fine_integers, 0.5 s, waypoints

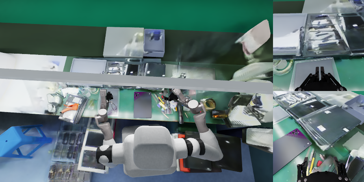R 397 -211 158, 60 52 -61, 67 -74 3, 70. L 459 273 111, 84 -11 -54, -12 -99 0, 4. Camera 59 50 1258, 33 -1 -95, -8 -100 -2
39681,-21134,15782,-24052,-9485,-12015,7020,45889,27253,11147,26955,-1662,14812,430

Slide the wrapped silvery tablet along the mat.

38020,-18028,12943,-23863,-10904,-10454,7020,45549,25265,7210,27678,-1344,13937,396
